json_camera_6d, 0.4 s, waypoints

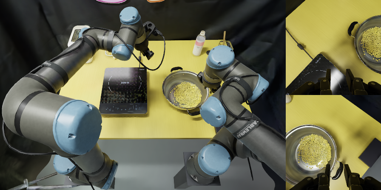R 313 -29 822, 26 29 92, 66 64 -38, 30. L 22 -214 947, 26 28 93, 67 64 -38, 32. Camera 959, -3 -53 -85
{"right": {"position": [0.313, -0.029, 0.822], "rotation": [0.702, -0.711, 0.024, 0.664, 0.642, -0.384], "gripper": 0.030}, "left": {"position": [0.022, -0.214, 0.947], "rotation": [0.698, -0.715, 0.022, 0.668, 0.641, -0.377], "gripper": 0.032}}

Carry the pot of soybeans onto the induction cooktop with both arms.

{"right": {"position": [0.298, 0.030, 0.875], "rotation": [0.909, -0.407, -0.093, 0.310, 0.806, -0.504], "gripper": 0.029}, "left": {"position": [0.156, -0.218, 1.037], "rotation": [0.910, -0.405, -0.092, 0.307, 0.805, -0.508], "gripper": 0.029}}
